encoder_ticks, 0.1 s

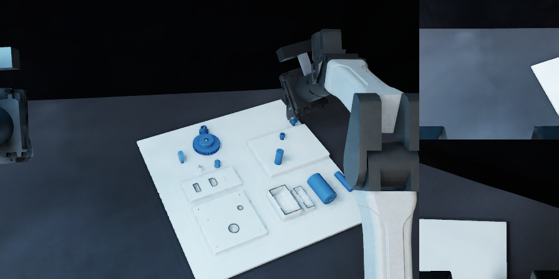R joints -6 141 121 -33 -16 -20, 589 -276 33, 60 22 -77, 34 -94 0, 22. L joints 0 73 73 -42 1 1, 340 244 227, 74 -3 -67, -3 -100 1, 23. Camera -119 3 709, 69 -8 -72, -10 -99 1
1983,3654,3422,1675,1863,1819,22,2044,2884,2875,1574,2063,2054,23

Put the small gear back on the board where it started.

1992,3634,3503,1576,1868,1826,23,2044,2884,2875,1574,2063,2054,23
